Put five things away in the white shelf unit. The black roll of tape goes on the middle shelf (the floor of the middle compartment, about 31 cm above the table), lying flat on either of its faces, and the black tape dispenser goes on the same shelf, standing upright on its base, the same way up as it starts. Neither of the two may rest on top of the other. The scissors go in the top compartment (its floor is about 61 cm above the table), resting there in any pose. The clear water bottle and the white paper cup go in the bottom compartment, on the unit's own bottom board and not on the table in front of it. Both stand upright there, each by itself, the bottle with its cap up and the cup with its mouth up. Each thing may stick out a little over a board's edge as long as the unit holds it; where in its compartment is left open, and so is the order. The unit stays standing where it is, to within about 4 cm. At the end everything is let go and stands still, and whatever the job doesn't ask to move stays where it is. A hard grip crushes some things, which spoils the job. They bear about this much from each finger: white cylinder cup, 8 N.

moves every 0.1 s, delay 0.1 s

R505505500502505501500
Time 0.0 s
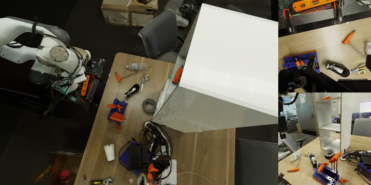C572 R417710347498598517542485589083e305632372

R511511500504509501500
R519519500507516502500
R526526500510522502500
R529531498512525503500
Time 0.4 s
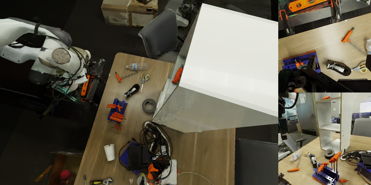C572 R420713348499598520550483585083e307630371

R531533497513527504500
R531533496513527504500
R531533497513527504500
R531533497513528505500
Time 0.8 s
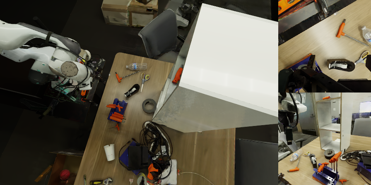C572 R428722348503595531569475568083e318623369

R530533497512528505500
R530534496512528505500
R530535495512527505500
R530536495512527505500
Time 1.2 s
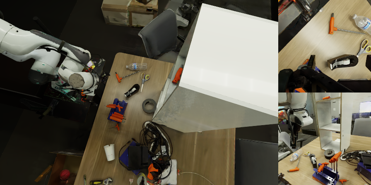C572 R437732348510591540585471544083e331618364

R531537495512527505500
R532538496511528505500
R533538497511527505500
R534539498511527506500
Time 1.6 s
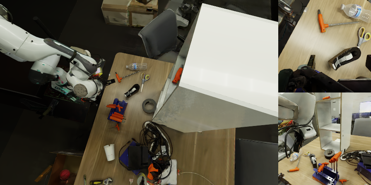C572 R444743347518586547594471516083e345615359

R535541497511527506500
R536543496510527506500
R536545496509526506500
R528534496506519504500
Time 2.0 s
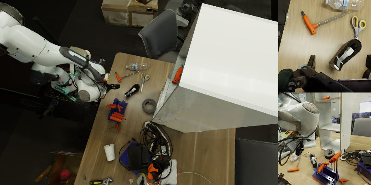C572 R451754347528582550596476487083e360615355

R528535495506518504500
R529536495506519504500
R526529496505515502500
R527534497505516503500
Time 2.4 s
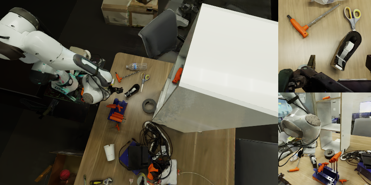C572 R457764347534580549592482466083e374618352

R529538497505518503500
R526533498504516503500
R526537498504517503500
R528540498504518504500
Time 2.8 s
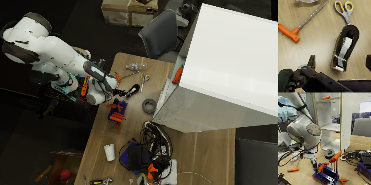C572 R463772347539578548585488450083e386623350

R525534497503516503500
R524535497503515503500
R523532497503514503500
R522529497502513502500
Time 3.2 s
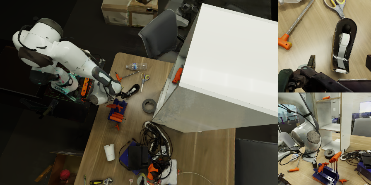C572 R468782347544578545576494436083e396628349

R520526497501511502500
R517520498501508501500
R515517498500507501500
R513513498500506501500
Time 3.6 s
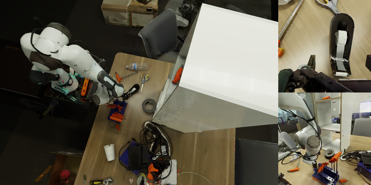C572 R471788347547577543569498428083e403633348

R512512498500506501500
R512511498500506501500
R512511499500506501500
R511511499500506501500
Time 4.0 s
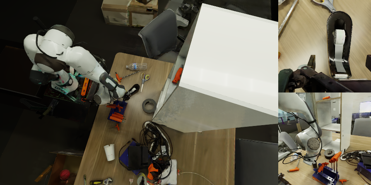C572 R473791347548577541566500425083e406636347

R510509499500505501500
R508507499499504501500
R507504499
R507502499
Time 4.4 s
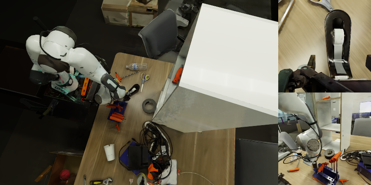C572 R474794346549577540563501422083e407637347

R507501499
R506501499
R505501500
R503502500
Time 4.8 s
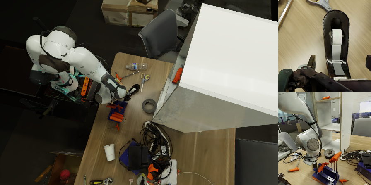C572 R475794346549578539562500422083e408637347

hold
hold
hold
hold
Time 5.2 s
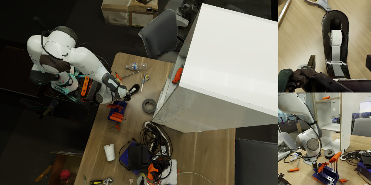C572 R476794346549578539562500421083e409638348

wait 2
R505507503501499500500
R510516507
R516525511501498500500
R518530514
R518531514
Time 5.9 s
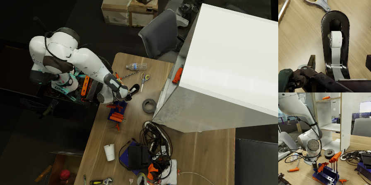C572 R478797348549578539562501421083e411641348

R514524510
R512520507
R510516505499498498500
R509513504499498498500
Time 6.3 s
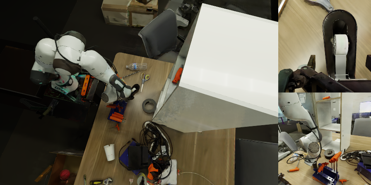C572 R482804352548578540562502422083e417647348

R508512504499498498500
R506509503499498498500
R506508503499498498500
R506508503499498498500
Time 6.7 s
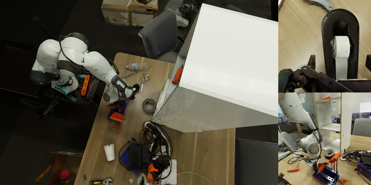C572 R484808353548578540562502422083e419650349

R506508504499498498500
R506507504499498499500
R504506503499498499500
R503504501499498499500
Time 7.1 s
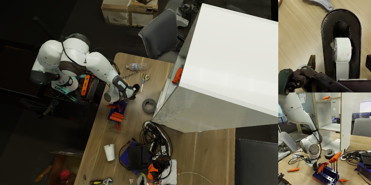C572 R486809354548578540562502422083e420652349

R501502500499498499460
R501501500499498499460
R500500500499498499460
R500500500499498499460
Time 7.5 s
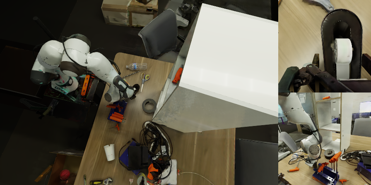C572 R486810354548578540562502422067e421653349

R500500500499498499460
R500500499499498499460
R500500499499499499460
R500500499499499499460
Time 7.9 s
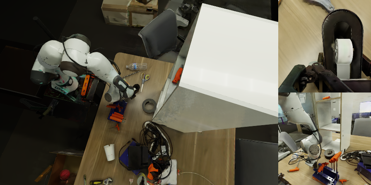C572 R486810354548578541563501423058e421653349

hold
hold
hold
hold
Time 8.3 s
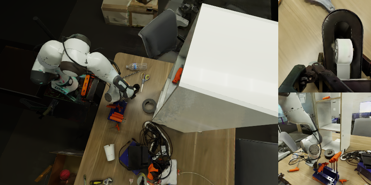C572 R486810354548578541564500423058e421652349

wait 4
R501488499500501500490
R503475498500502501490
R507454494500505502490
R512434491501507503490
R515417489502510503490
R510428494502508502490
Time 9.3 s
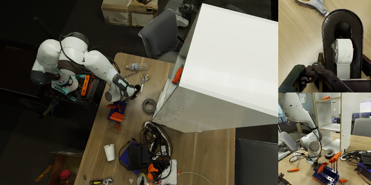C572 R489804350548579537561500420058e418649349

R507426493503510503490
R504427491503512505490
R505423487503515506490
R508417484503517505490
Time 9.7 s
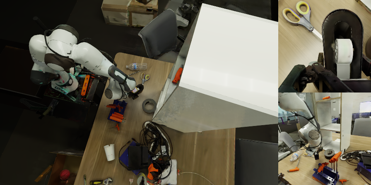C572 R494787346550581532552502414058e409638351

R508413483502519504490
R505413482501521503490
R502414482500523502490
R500417482500525501490
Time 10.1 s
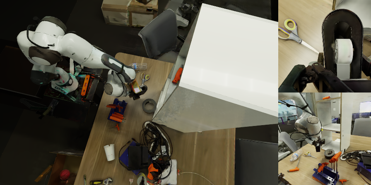C572 R499766338551583521534503406058e398629353

R499420481500525499490
R505424478501525497490
R511428474501525495490
R520433470502524493490
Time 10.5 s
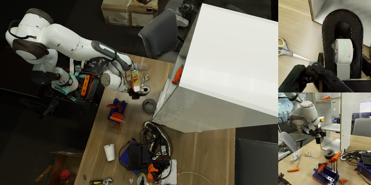C572 R502746330555583506510500401058e388623356

R526438467503523491490
R527448471503519492490
R528455474503516492490
R521467485503510494490
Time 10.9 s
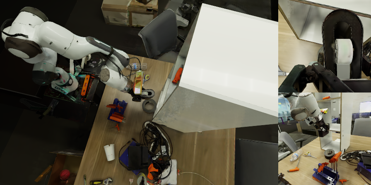C572 R509732320560580494489501401058e384621356

R515477493502506496490
R510484499501503497490
R508488501501502498490
R507488501
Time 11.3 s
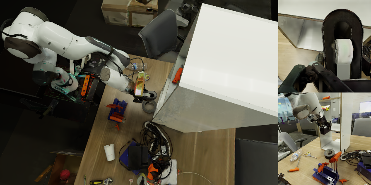C572 R512728317562578491483502401058e384621356

R507488501
R506489500
R504491500
R501495500
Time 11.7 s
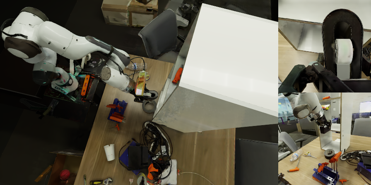C572 R513726317563577491482503402058e384621356

R499497500
R498499501
R498499501
R498499501
